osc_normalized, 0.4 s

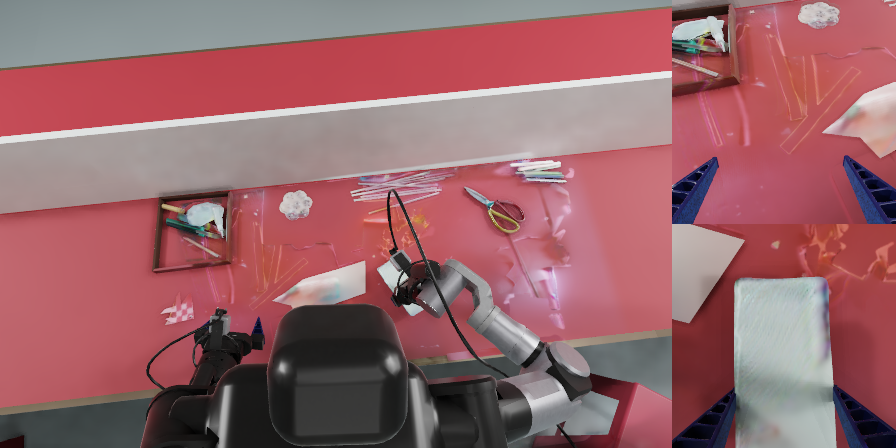R 319 -223 52, 29 19 -94, 54 -84 0, 74. L 239 230 118, 80 -10 -60, -13 -99 -1, 103. Camera 45 -28 1230, 37 -1 -93, -4 -100 -1

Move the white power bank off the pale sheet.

[-0.091, -0.167, -0.058, -0.014, -0.003, 0.048, -0.13, 0.000, 0.000, 0.000, 0.000, 0.000, 0.000, -1.00]
